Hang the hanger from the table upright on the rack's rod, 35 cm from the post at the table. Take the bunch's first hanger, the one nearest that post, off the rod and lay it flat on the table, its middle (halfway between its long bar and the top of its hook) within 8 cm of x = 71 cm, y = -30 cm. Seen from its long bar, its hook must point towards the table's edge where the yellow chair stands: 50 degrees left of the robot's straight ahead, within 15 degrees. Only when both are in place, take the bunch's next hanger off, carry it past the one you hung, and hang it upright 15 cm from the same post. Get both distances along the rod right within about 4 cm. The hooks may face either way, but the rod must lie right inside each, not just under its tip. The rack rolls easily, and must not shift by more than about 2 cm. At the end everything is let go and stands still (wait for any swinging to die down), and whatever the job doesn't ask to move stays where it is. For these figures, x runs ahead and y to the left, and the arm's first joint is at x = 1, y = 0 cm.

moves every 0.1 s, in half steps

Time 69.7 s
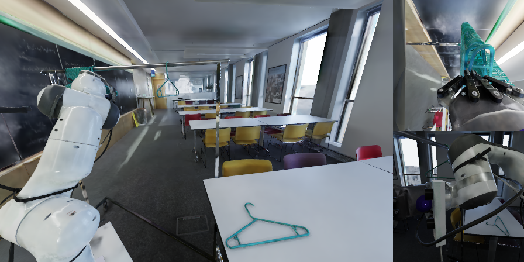C517 R301509508421497561502400498009e402513372

R493500507
R495500507
R497500505
R499500504
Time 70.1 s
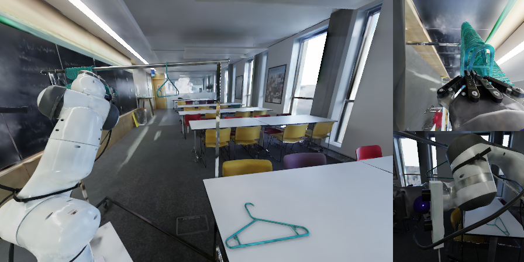C517 R299509508421497561502400498009e402514372

R502500504
R502500504
R504500505
hold
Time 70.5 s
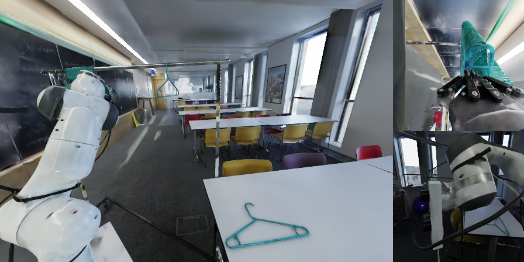C517 R299509509421497562502400498009e401514373

hold
hold
hold
hold
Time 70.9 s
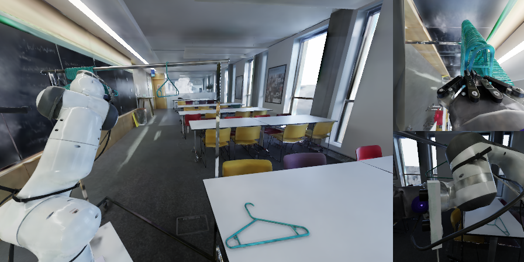C517 R299509509422498562502400499009e400514373

R502500497
R501500496
R501500496
R501500496
R501500496
R501500496
R501500496
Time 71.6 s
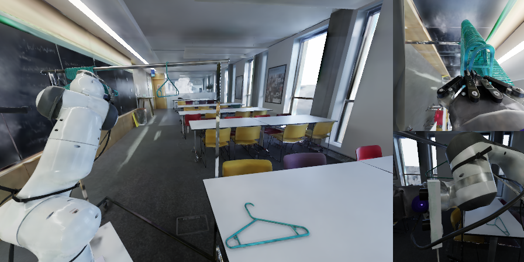C517 R299508509422498562502400499009e400514372

R501502496
R501504498
R501506498
R501506498
R501504498
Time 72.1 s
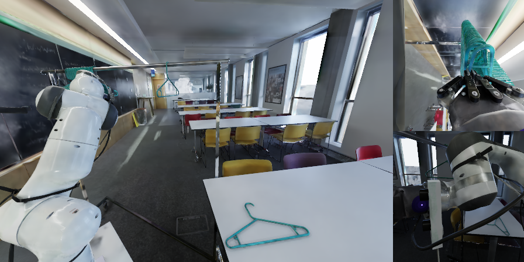C517 R299509509422498562502400499009e400514372

hold
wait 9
R506496499
R512494496
R526486494
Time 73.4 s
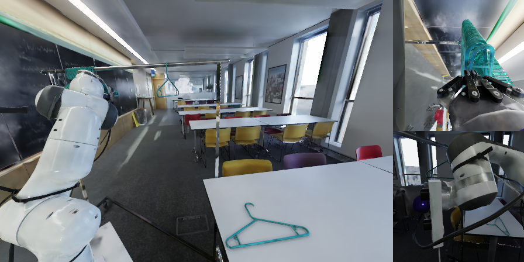C517 R301509509422499563501400499009e401513371

R539480490
R553470484
R559464478500496503492
R548470477500494503492
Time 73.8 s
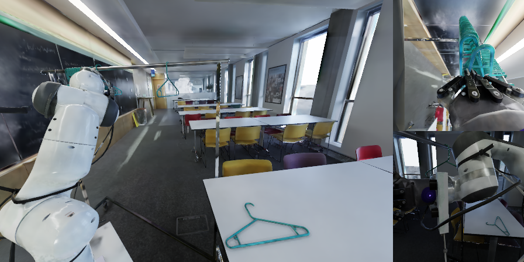C517 R309505509423498564502400499009e404510368

R541474477500494503492
R532478476499494502492
R526478477499494502492
R522478479
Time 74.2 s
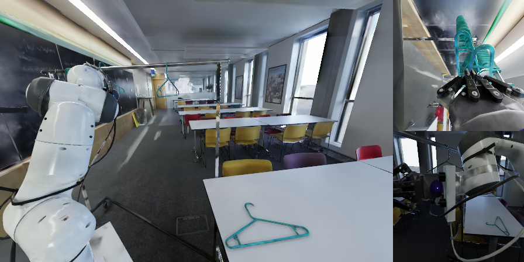C517 R315502507423498564502400500009e406507363

R515480482
R512482484
R508482486500494503492
R508482486500494503492
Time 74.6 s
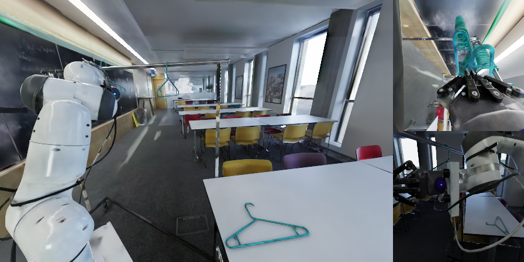C517 R319501506423499564502400501009e407505360

R509480487500494503492
R509480487502494504492
R504482488503494502492
R498484489503496502492
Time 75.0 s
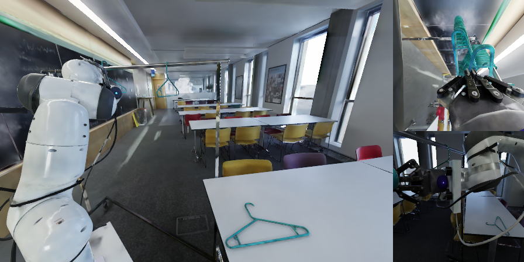C517 R321500505423499564502400501009e408504359

R494486491
R491486491503494502492
R491486491503494502492
R493486493503494502492
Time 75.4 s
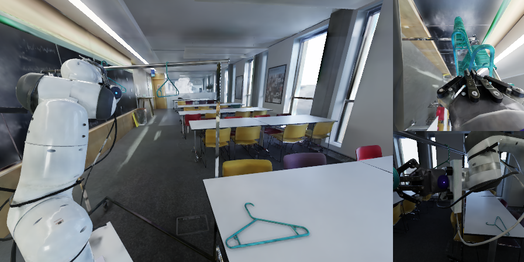C517 R321500505422499563502400501009e408504358

R495486494
R497490498
R498494499
R499496502
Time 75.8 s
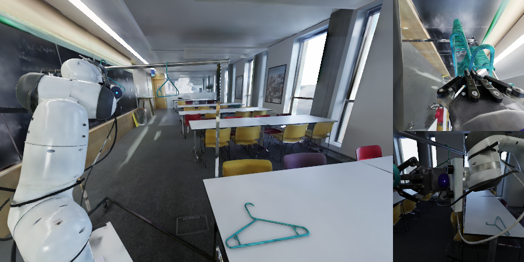C517 R321498504421498562503400501009e408504358

hold
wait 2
R496498478
R493498454
R492498411
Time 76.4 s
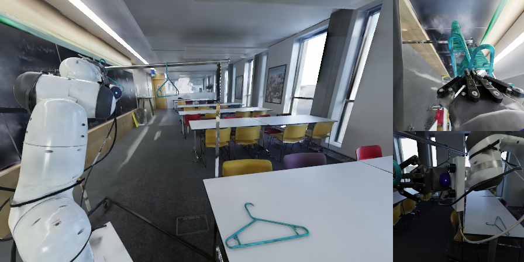C517 R320497502421497561505400501009e408503357

R489504377
R502522352500504493492
R517542341499508487492
R553572344499512484492
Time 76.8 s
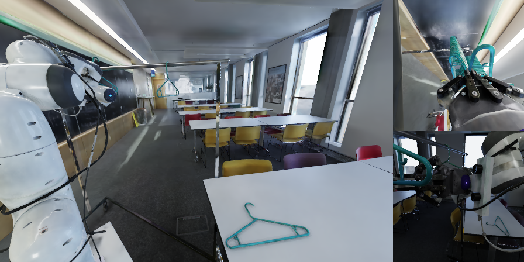C517 R318499484418493558510400502009e396496335

R581574344502512484492
R601568346504510488492
R611568353503508492492
R618578363501506498492
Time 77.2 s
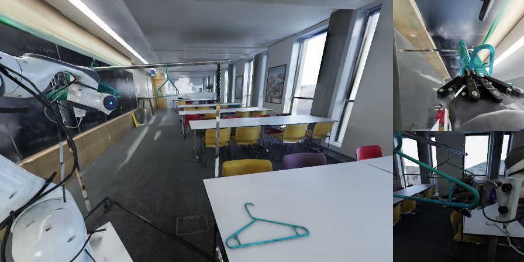C517 R331511466420498560503400500009e381498310

R621588373e475532375
R618592378500500503492e493528395
R614592380
R610594382
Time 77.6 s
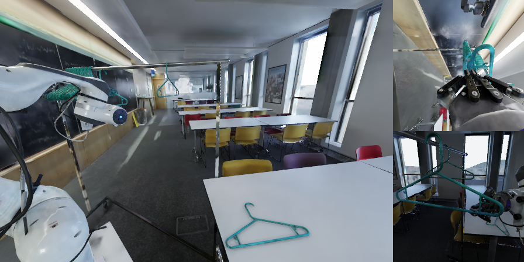C517 R350524450421497561505400501009e377502296

R608596385
R611592387502496497492
R612588390502494497492
R620580396502494497492e520502475
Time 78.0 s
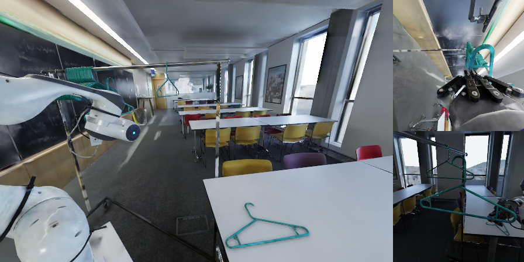C517 R366536437420497560505400501009e377504290

R628574405e525492496
R637566413
R642560419
R649554431
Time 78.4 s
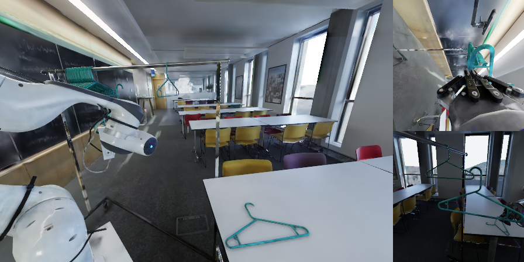C517 R389546421420497560504400501009e380503290

R656550439
R664542451500494500492
R672536460500494500492
R680528473500494500492
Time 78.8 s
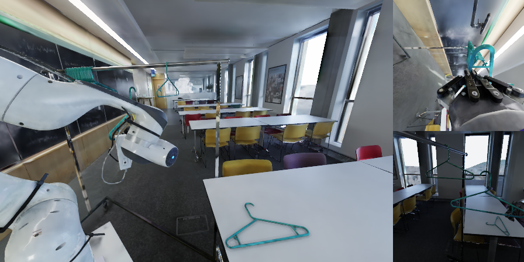C517 R408550412420497560504400500009e386498297

R686524479500492497492
R691522483500492497492
R691520485500492497492
R692510495497492498492
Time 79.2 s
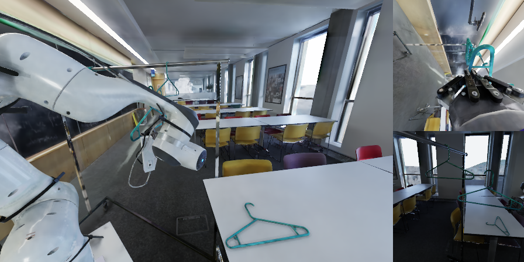C517 R434550407421496561505400499009e402494310

R687502505497492498492
R674482527497492498492
R663466546495494497492
R639444571494496498492
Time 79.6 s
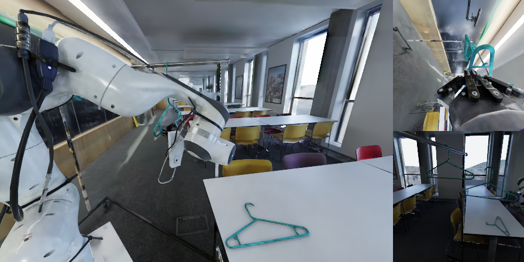C517 R461545408422496562504400498009e420494321

R619422591494498498492
R594406606494500501492
R574400618493500500492
R559398625493502500492
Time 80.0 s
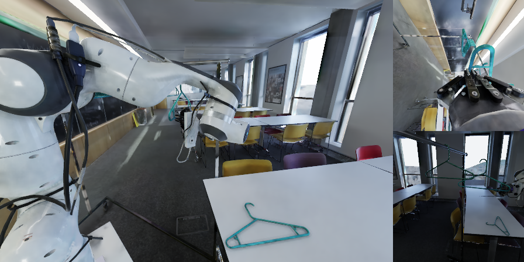C517 R474529420423496563504400498009e427496327

R553400633493504500492
R554402636493506500492
R556404640493508500492
R559404639492508501492
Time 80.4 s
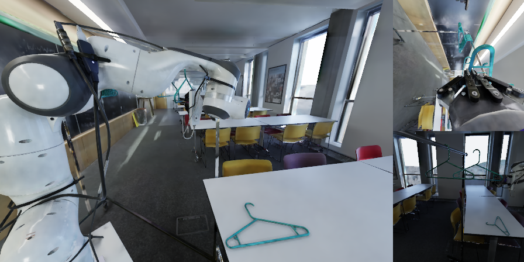C517 R479511434425496565503400498009e430498331

R559404642492508501492
R554420628494506501492
R549436618494506501492
R537468590494504501492
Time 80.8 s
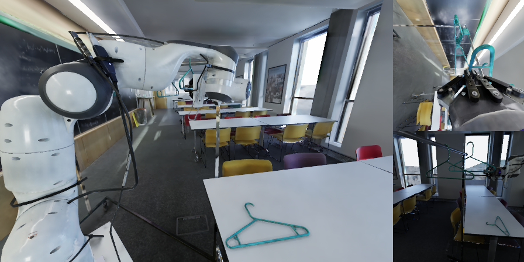C517 R484497447426497568503400499009e434500337

R530492568494504501492
R523506551
R519510543
R517510539
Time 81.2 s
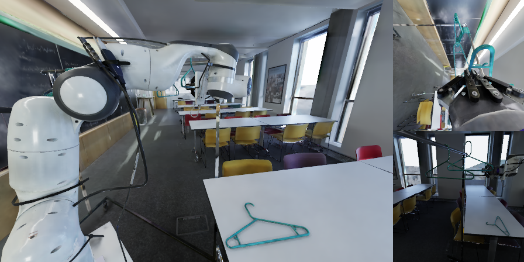C517 R486496450426498568503400500009e437502339

R515508538
R510508534
R504506525
R502504514
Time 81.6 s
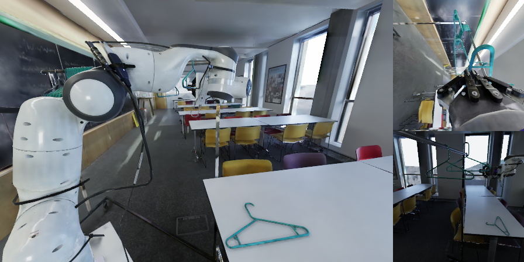C517 R487497455427498569504400502009e438503341

hold
R501498496
R500496493
R500498493
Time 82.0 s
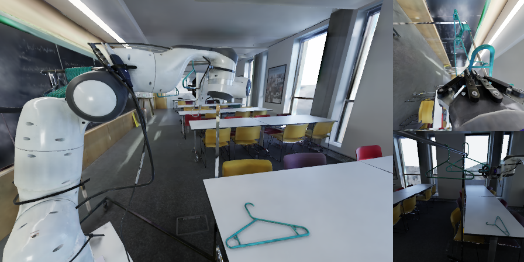C517 R488497455427498569504400502009e439504342

R500498493
R499500494
R496500495
R495500497
R495500497
R495500497
R495500497
R495500497
R495500497
R497502498
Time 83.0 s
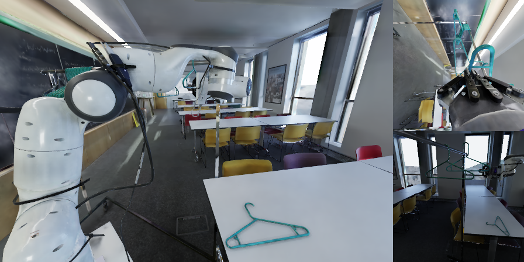C517 R488496455428498569504400502009e438503342

R497502498
hold
hold
hold
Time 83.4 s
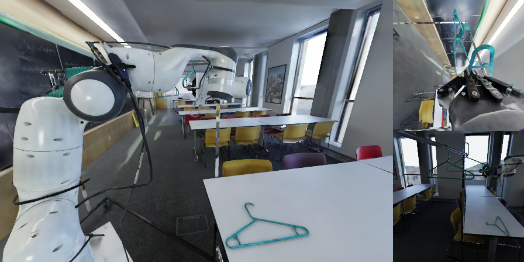C517 R488497454428498569504400502009e438503341

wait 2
R501500516
R505502531
R510502559501500496492
R519502584501502496492
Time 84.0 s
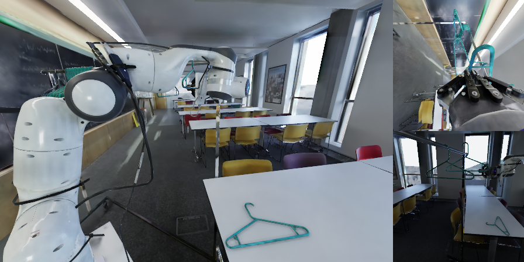C517 R487496457428498569504400502009e439504342

R527504600500504493492
R531508605500502493492
R528508581
R528520564
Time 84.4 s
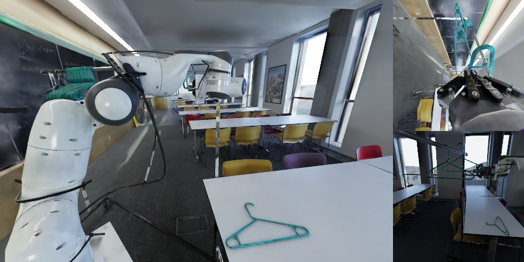C517 R488498468428500569501400501009e442508348

R528530551502502497492
R526524540
R521526532
R518526527505502496492
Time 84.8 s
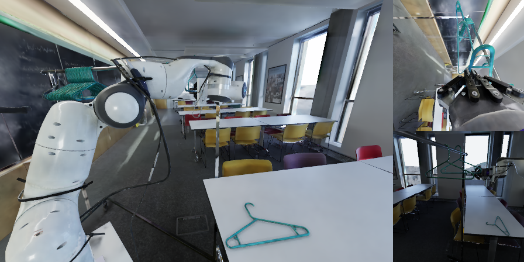C517 R489501471428500570502400502009e444510350

R515526523506502495492
R514526522506502495492
R512526521506502495492
R511526520506502495492
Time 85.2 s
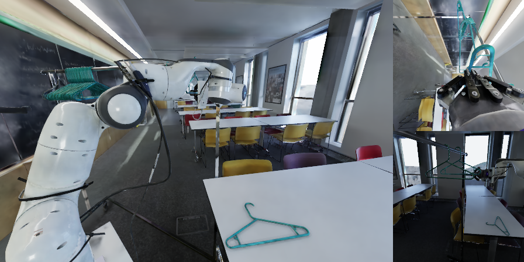C517 R490504472428500570501400502009e445511351

R510526517508502496492
R510526517508502496492
R510522517505502496492
R510518517505502496492
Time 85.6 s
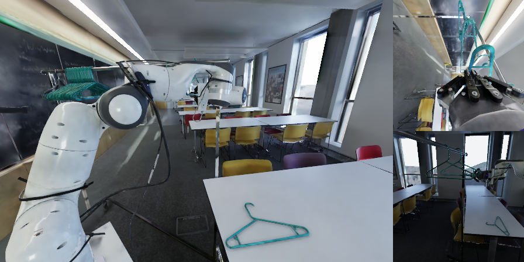C517 R490507473428500569501400501009e445511351

R510514514505502496492
R510512514505502496492
R510510514505502496492
R510510514505502496492
R510510514505502496492
R510510514505502496492
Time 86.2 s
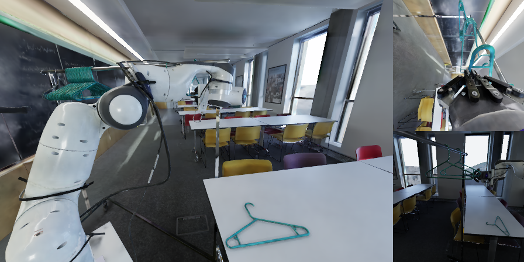C517 R490508473428500570501400501009e445511352

R508508513
R505504511
R504500508
R502496504
